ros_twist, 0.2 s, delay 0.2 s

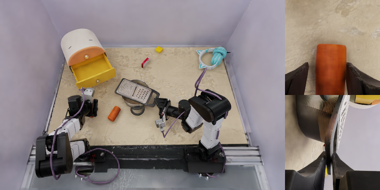R 284 -61 79, 40 89 -22, 9 20 98, 9. L 262 307 29, 74 -13 -66, -18 -98 -1, 54. Camera -161 18 974, 47 0 -88, 0 -100 0

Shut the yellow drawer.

right_twist: {linear: {x: 0.000, y: 0.000, z: 0.000}, angular: {x: 0.00, y: 0.00, z: 0.00}}
right_gripper: {position: 0.000}
left_twist: {linear: {x: 0.038, y: -0.024, z: 0.194}, angular: {x: 0.04, y: -0.29, z: 0.37}}
left_gripper: {position: 0.054}
